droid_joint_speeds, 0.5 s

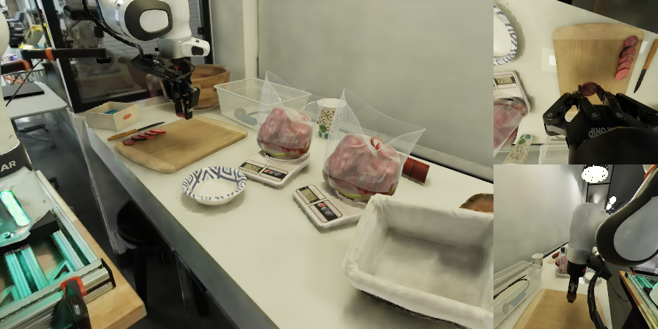R joints 24 9 -10 -144 16 158 -5, 468 121 118, 5 10 -99, -9 99 10, 42. Camera 1 -667 416, 59 66 -47, 73 -68 -3

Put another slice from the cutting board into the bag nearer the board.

[-0.32, -0.13, -0.38, 0.33, -0.04, -0.72, -0.76, 0.98]
